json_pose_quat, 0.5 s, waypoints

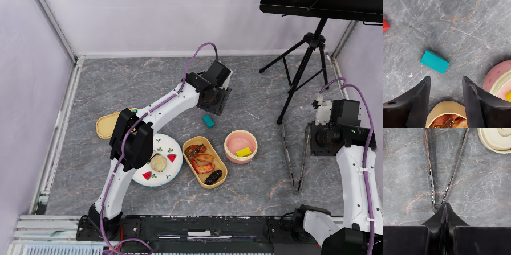R 216 -335 157, 47 0 -88, 0 -100 0, 0. L 402 -39 94, 42 -26 -87, -44 -90 5, 39. Camera -169 7 969, 49 3 -87, 1 -100 -3
{"right": {"position": [0.216, -0.335, 0.157], "rotation": [0.001, 0.970, 0.000, 0.243], "gripper": 0.000}, "left": {"position": [0.402, -0.039, 0.094], "rotation": [0.080, 0.943, -0.215, 0.243], "gripper": 0.039}}

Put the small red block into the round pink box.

{"right": {"position": [0.215, -0.336, 0.157], "rotation": [0.002, 0.970, 0.000, 0.242]}, "left": {"position": [0.496, 0.023, 0.083], "rotation": [-0.004, 0.953, 0.017, 0.302], "gripper": 0.040}}
